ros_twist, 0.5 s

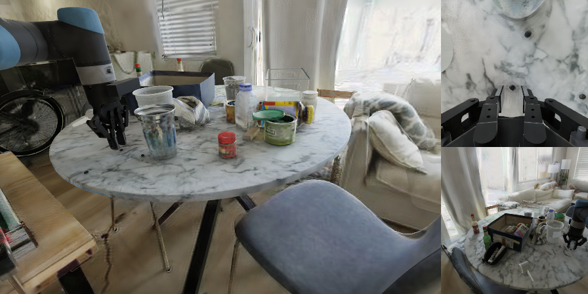R 331 -90 32, 0 0 -100, -90 -44 0, 24. Camera 100 -651 264, 68 58 -45, 62 -78 -6

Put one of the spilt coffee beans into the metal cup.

twist: {linear: {x: 0.000, y: 0.000, z: -0.018}, angular: {x: 0.00, y: 0.00, z: 0.01}}
gripper: {position: 0.023}
